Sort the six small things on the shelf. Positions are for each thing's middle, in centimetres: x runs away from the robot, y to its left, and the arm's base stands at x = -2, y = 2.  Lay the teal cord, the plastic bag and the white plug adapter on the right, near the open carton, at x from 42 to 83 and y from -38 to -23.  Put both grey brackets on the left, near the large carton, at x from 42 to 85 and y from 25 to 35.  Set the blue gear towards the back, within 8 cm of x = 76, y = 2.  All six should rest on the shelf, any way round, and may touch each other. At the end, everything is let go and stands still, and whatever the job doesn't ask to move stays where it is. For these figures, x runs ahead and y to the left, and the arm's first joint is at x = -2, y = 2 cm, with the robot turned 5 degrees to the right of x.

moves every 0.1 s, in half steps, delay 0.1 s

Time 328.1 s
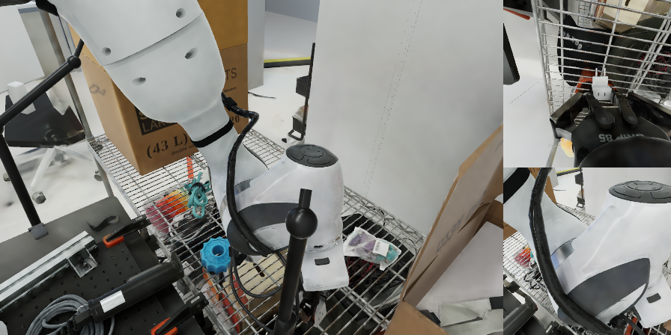C537 R529648327511599492566499575038e444500323

R485524490497488501490
R490518492497490501490
R494512493497492501490
R497508490498492499490
R499504491496492500490
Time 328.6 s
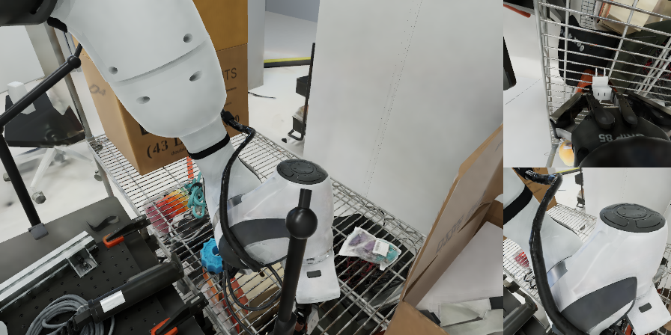C537 R527653326511599492564499577039e446502323

R497504490496492500490
R496504490497492501490
R496504490497492501490
R496504490497492501490
R496504490496494500490
R496504490497494501490
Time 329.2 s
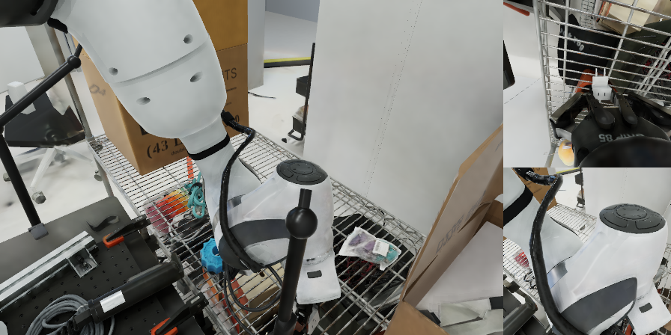C537 R527653326511599492563499577038e446502323

R495504491
R495504491
R495504491497498501525
R495504491497498501525
R495504491497498501525
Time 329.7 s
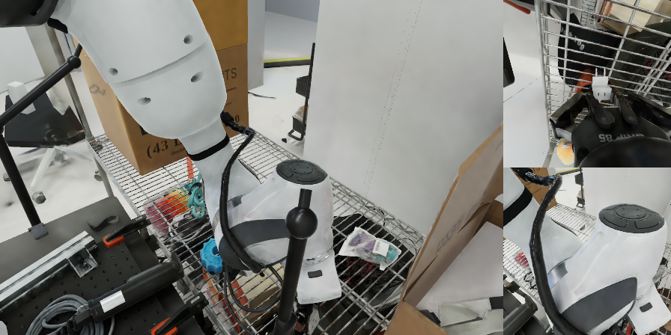C537 R527653326511599492562499578041e446502323

R497500492498498499519
R502492494498500499510
R503488497
R503488499
R501488503
